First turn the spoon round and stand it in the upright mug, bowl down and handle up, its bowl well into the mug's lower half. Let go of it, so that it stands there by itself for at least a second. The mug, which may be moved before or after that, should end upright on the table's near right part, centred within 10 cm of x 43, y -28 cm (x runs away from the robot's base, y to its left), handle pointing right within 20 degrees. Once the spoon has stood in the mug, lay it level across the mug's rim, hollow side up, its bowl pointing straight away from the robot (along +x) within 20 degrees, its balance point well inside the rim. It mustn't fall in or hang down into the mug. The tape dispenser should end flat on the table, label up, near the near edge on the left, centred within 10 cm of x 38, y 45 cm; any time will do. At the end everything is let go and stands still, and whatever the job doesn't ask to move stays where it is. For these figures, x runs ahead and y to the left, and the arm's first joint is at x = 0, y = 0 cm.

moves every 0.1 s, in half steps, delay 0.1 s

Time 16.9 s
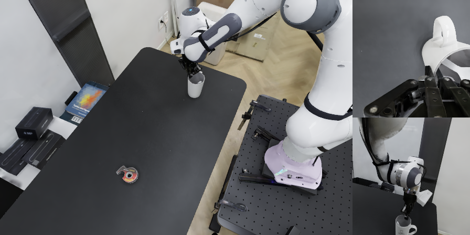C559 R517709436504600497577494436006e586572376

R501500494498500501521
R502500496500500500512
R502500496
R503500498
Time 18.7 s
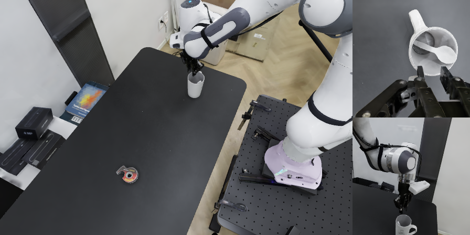C559 R519694428508600500565495424028e588563363

R522498485513520494500
R519498495513518494500
R516498498515518496500
R512498496515516496500
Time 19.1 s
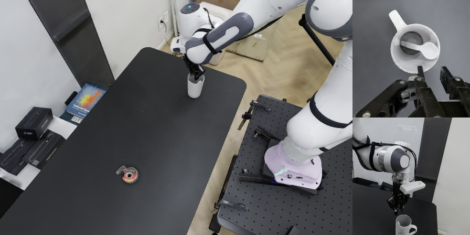C559 R522694423512599501557494418028e588560359

R509496495515516496500
R508496497515516496500
R506496498513514497500
R505496503512510498500
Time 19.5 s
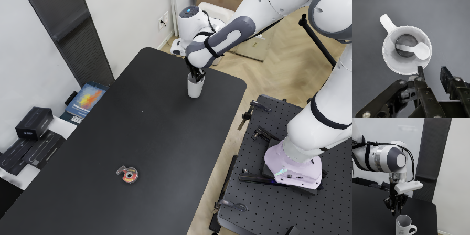C559 R523694420515599503551496414028e588559356

R503496508512506498500
R503498513510504500500
R501498514510502500500
R498498514508502501500
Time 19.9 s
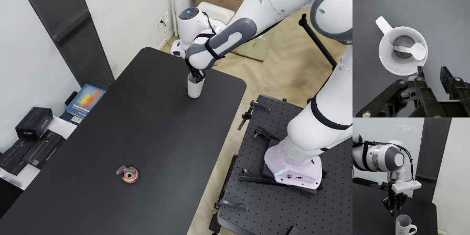C559 R524694419515599504549496413028e588559355

R498498514508502501500
R497500510506502501500
R498500507
R498500504
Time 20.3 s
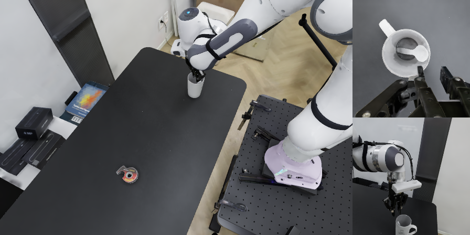C559 R524694420516599507548499412028e588559355

hold
hold
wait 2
R512512506494498512500
R522522511491498520500
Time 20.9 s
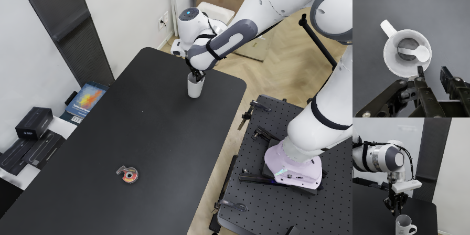C559 R523694421515599508548500412028e589559355

R525522509488498520500
R525524506488498517500
R515522503490498513500
R506524498490498510500
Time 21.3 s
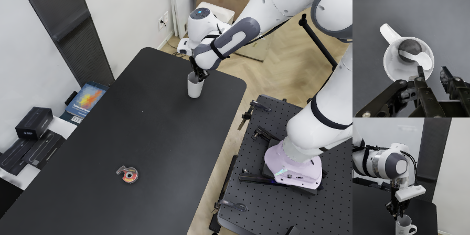C559 R527697423507600505547501412028e590559356

R502524496492498509500
R500526497492498509500
R500528500490498510500
R500528500490498510500
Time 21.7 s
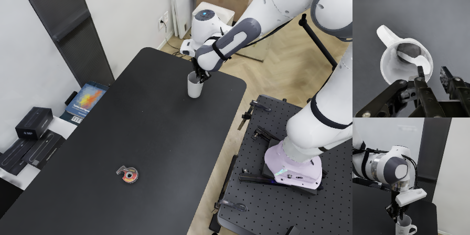C559 R528699423505600504547501412028e591559357

R500526503492498509500
R497520502492498506500
R494516499492498506500
R493510501494498505500
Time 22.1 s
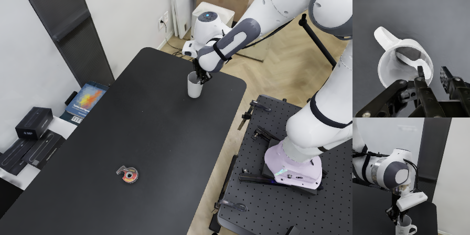C559 R529702423503600502547501412028e591560359

R493508501494498505500
R493508501494498505500
R493508501494498505500
R494506502495498504500
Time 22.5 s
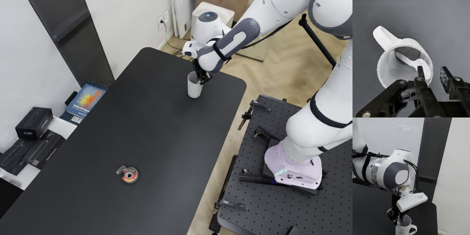C559 R529702423502600501548500412028e591560359

R493504501
R491502502
R491500502
R494500502
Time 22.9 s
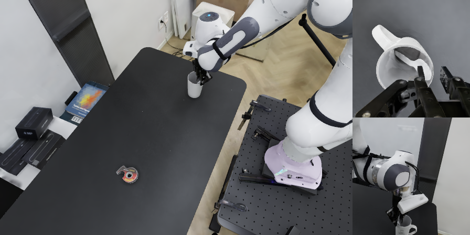C559 R529703423501600500548500412028e591560360

hold
hold
hold
hold
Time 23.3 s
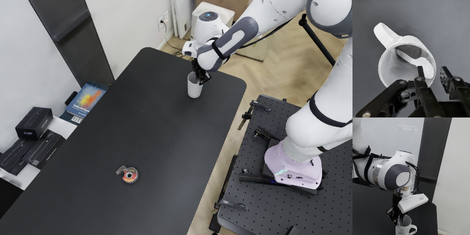C559 R528703423500600500548500412028e591561361

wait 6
R503498498500500500472
R503498498500500500472
R503498498500500500475
R502498499500500500484
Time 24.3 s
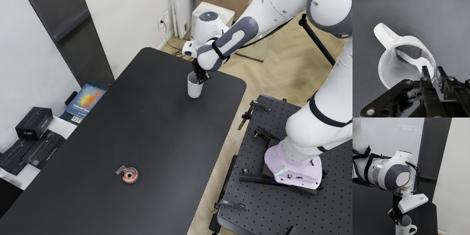C559 R528703423500600500548500412011e591561361

R502498499500500500494
hold
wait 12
R503454495
R504412492502504499497
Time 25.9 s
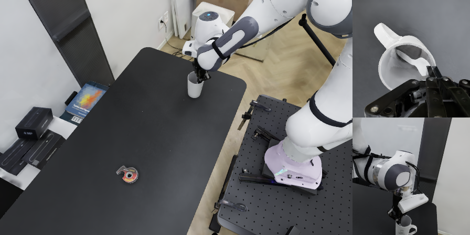C559 R528703423500600499548500412003e591560360

R502388480508516501497
R499382470517530502497
R499400457521540504497
R500418449522546503497
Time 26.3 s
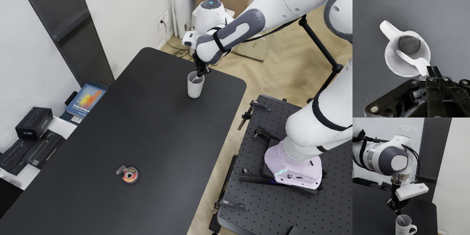C559 R527688421498600503541503409003e594555349

R497432448524550504497
R493436452525550506497
R487444462527550504497
R484450470530550502497
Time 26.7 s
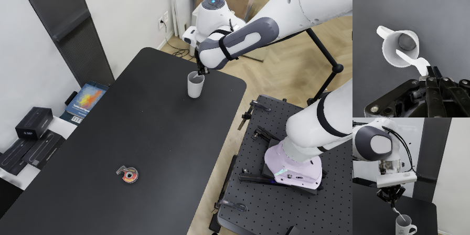C559 R526678414499599513519513403003e597552333

R482470481532548498497
R482486487533546494497
R481504495534546491497
R478514505534544491497
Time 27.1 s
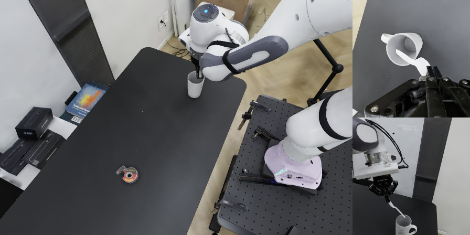C559 R524673409506596527497527404003e597551325

R472522512533544489497
R462528520531544491497
R451534526529544492497
R445538531531542494497
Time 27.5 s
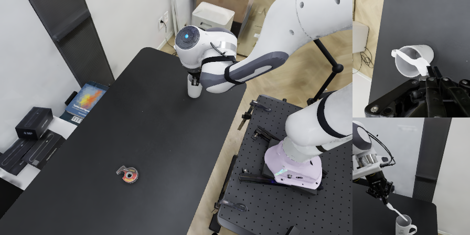C559 R524676407521589541481545413003e594552329

R441544534529542495497
R438550534528542493497
R436554535528542493497
R439558539529542492497
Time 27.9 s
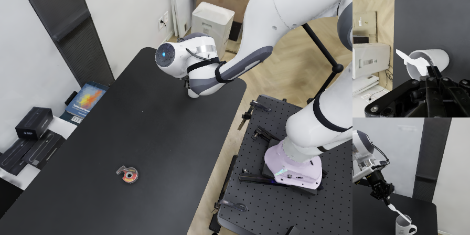C559 R522679410537579548468560426003e588556344

R442564546529542492497
R446568551531542491497
R451572554533542489497
R455572556534540488497
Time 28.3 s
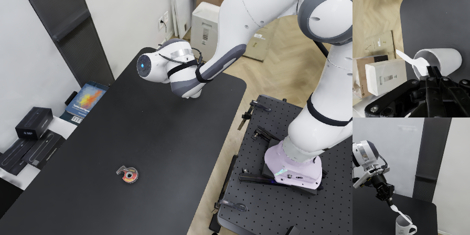C559 R519684414552570549459571443003e577565359

R460562547527530492497
R463562537522520493497
R468556530519514495497
R473550527519510495497
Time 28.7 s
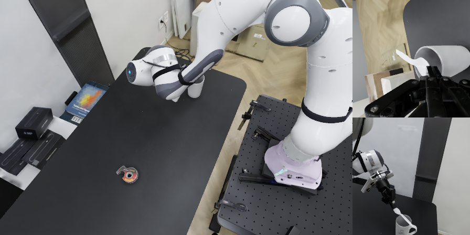C559 R516691418563562547455578457003e567576367

R474546526518506496497
R477542523516504495497
R477540523516504495497
R479540522516504495497
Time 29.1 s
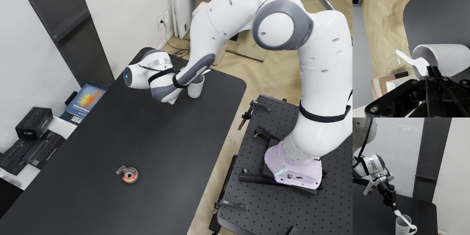C559 R515694419566559547456581461003e563581369

R479540522516504495497
R481538521516502498497
R482534519514500499497
R482528519513500500497
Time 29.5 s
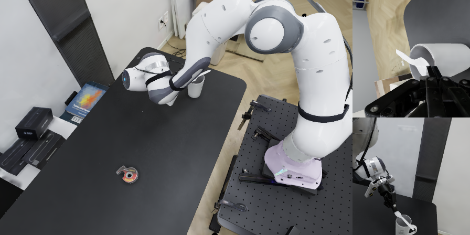C559 R515697420569556547457583464003e560585370

R484522518512498498497
R484520518512498498497
R484520515512498498497
R484520515512498498497
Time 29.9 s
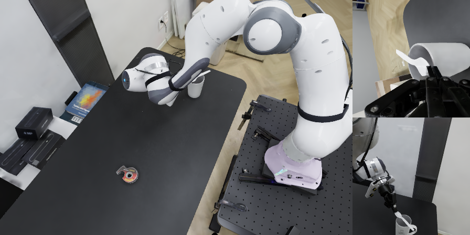C559 R515698421569555547457583465003e559587370

R486520511510498500497
R491516507
R495508504
hold
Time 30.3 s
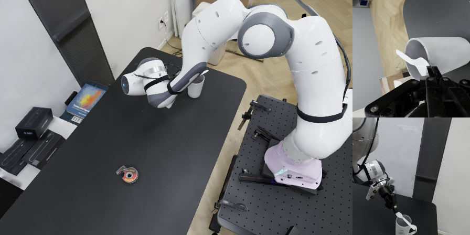C559 R513701422569553550458585469003e557589370

hold
hold
hold
hold
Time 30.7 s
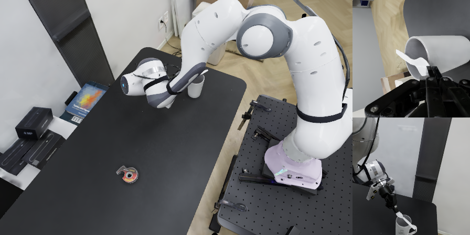C559 R513701423569552550458585469003e556590370

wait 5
R502498499498500501527
R502498499498500501527
R502498499498500501525
R502498499498500501516
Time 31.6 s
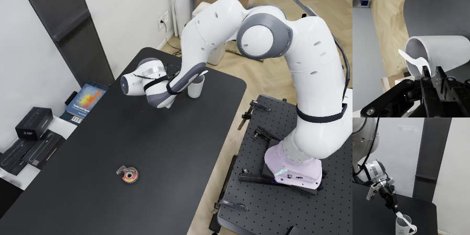C559 R512701423569552550458585469014e556590370

R503500498497500500507
hold
R503502498
hold
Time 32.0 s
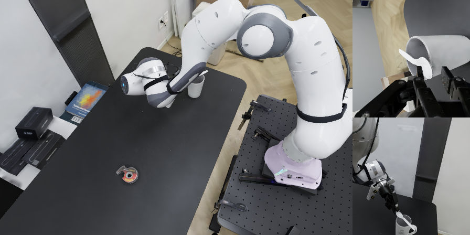C559 R513700423569552550458585469031e556590370

hold
hold
hold
hold
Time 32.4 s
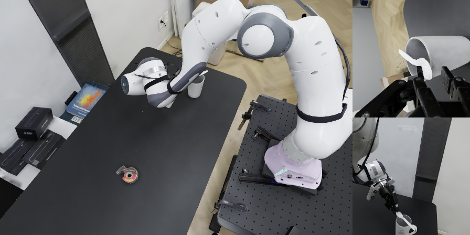C559 R513700423569553550458585469031e557589370

R484476487499508506500
R469454476499514511500
R479440486498526520500
R494434499497536525500
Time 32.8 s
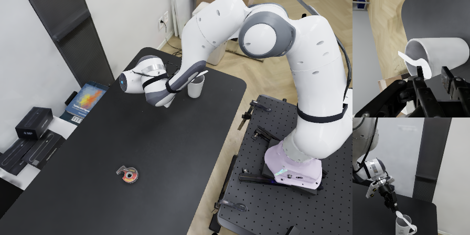C559 R512699421569555548456584468031e557588370

R515442516497542528500
R524456524496546531500
R528472526496546531500
R527482522498546532500
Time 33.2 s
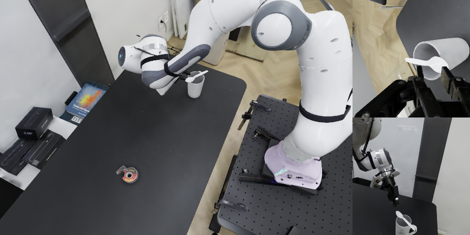C559 R513689422567567531438574476031e564581370

R526492517499546531500
R528496516498546530500
R530500515498546530500
R531502514498546530500
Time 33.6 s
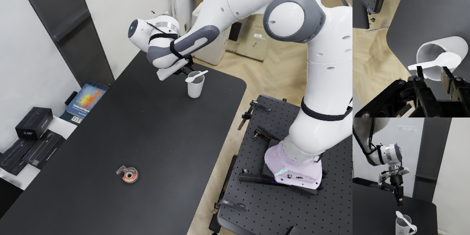C559 R517687426560578514422562489031e572577372

R531502514498546530500
R533504512497546528500
R533504512497546528500
R531504514497546528500
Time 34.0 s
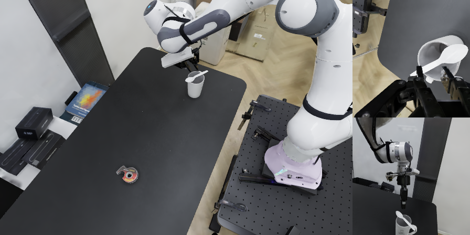C559 R522687429548588498412548506031e580573374

R531506514497546528500
R531504514497546528500
R533506512497546528500
R532506511496546527500
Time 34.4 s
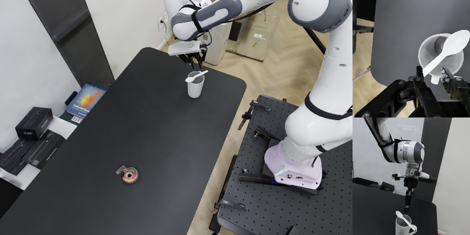C559 R526688433531594486409534524031e588570374

R532506511496546527500
R530508512496546527500
R531510514496544527500
R531514514494544528500
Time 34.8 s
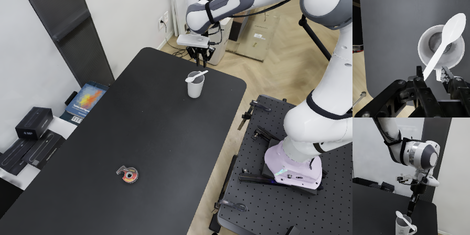C559 R531689436514597479412522542031e594567373

R532518515494542528500
R532522515492542529500
R530528515493538526500
R526530513493534523500
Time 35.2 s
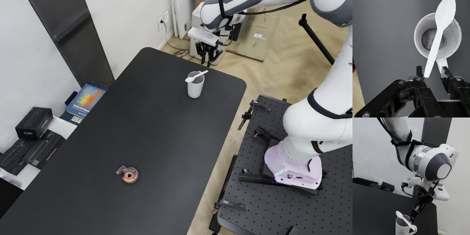C559 R537692440491597476423509564031e601566372

R520528509493528521500
R507518502496516514500
R501516502496512511500
R494516502496510511500
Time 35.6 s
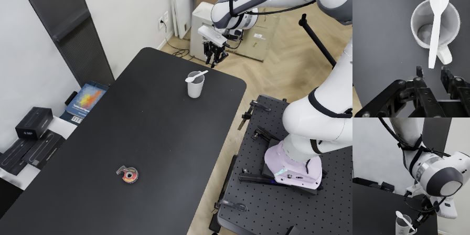C559 R542695442478595476433503574031e605565373

R494516502494512512500
R497518505494512512500
R499520506494510512500
R498522507494510512500
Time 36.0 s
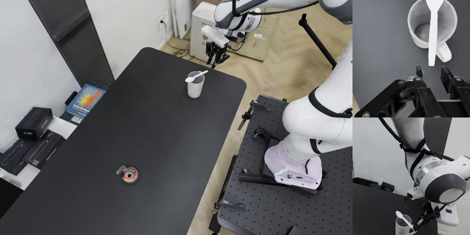C559 R543697443473593477438501578031e607566373

R494520505496508511500
R490516503496506508500
R486512501497502505500
R484508500
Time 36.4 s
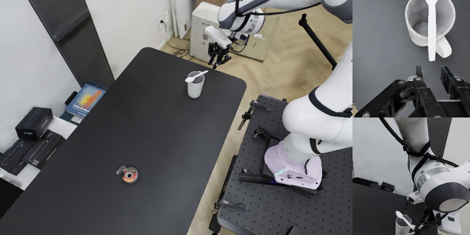C559 R545699444468592478441499581031e608566374

R483506498
R484506500
R487506500
R490504503
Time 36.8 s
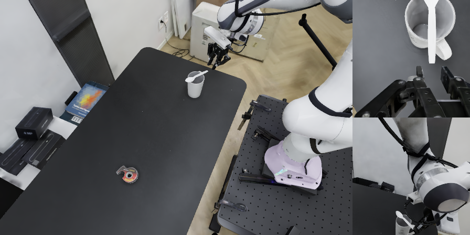C559 R544699443468592477441499581031e608566374

R492502506
R496500508
R498498507
hold
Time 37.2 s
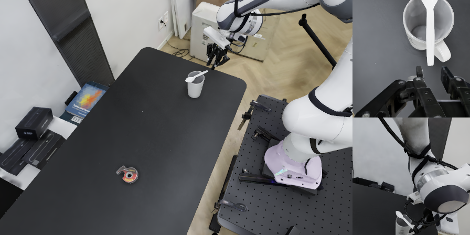C559 R543700443467592477441499581031e609567375

hold
R502498496
R502498496
R502498496
R502498496
R502498496
R502498496
R502498496
R502498496
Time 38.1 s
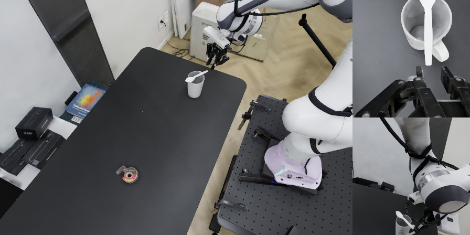C559 R542700444467591477441499581031e609568376

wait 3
R496512495
R492524493
R487534490
R484540490
R487542493
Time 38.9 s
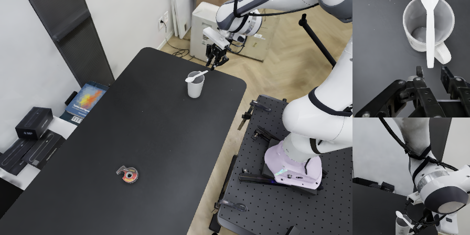C559 R541701443467591475441500581031e609568377

R489540499504500499500
R493538501
R494536502
R494536502
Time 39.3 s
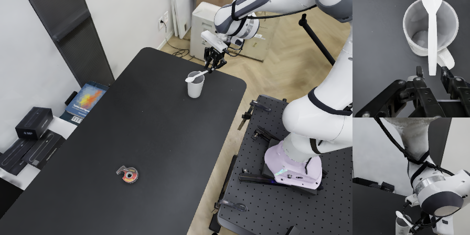C559 R540704441466590474441501580031e608570378

R497534502
R500530503505500496500
R504526505505500496500
R505522506505500496500
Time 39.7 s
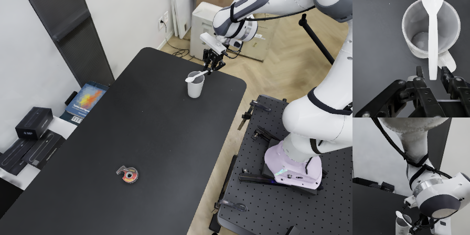C559 R538706440465590474441501580031e608571380

R503520508506500495500
R503518508506500495500
R503518508506500495500
R502516506
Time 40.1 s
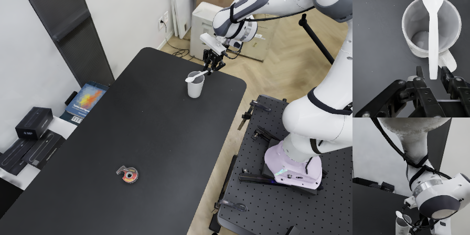C559 R539707441466590474440500580031e608571380

R502512503
R503508500
hold
hold
